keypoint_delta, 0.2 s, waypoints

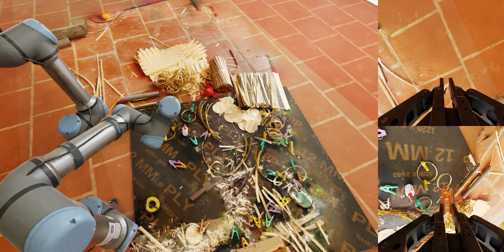R -111 804 564, -15 86 49, -76 -42 50, 17. L -1032 773 960, 0 100 0, -100 0 6, 12. Camera 1051, 0 85 52, 100 0 0

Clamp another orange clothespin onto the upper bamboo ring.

R500501500487494508513509491 L500500500504500500495500500
